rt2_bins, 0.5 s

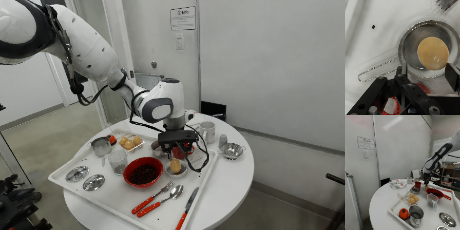R 661 -156 71, 1 0 -100, -53 85 0, 53. Camera 149 -517 598, 72 52 -46, 54 -84 -9

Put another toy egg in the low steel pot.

0 128 186 147 129 128 128 94
